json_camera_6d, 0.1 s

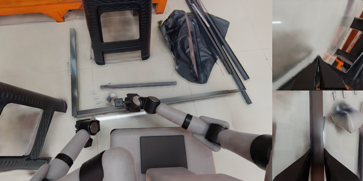R -55 94 902, -48 33 81, -15 -94 29, 28. L -329 198 864, -79 16 60, -61 -3 -79, 3. Camera 929, 5 -30 -95
{"right": {"position": [-0.055, 0.094, 0.902], "rotation": [-0.862, -0.023, -0.506, -0.147, -0.945, 0.293], "gripper": 0.028}, "left": {"position": [-0.329, 0.198, 0.864], "rotation": [0.108, 0.987, -0.115, -0.607, -0.026, -0.794], "gripper": 0.003}}

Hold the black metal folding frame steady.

{"right": {"position": [-0.055, 0.094, 0.902], "rotation": [-0.862, -0.023, -0.506, -0.147, -0.945, 0.292], "gripper": 0.000}, "left": {"position": [-0.328, 0.197, 0.862], "rotation": [0.108, 0.988, -0.113, -0.605, -0.025, -0.796], "gripper": 0.000}}
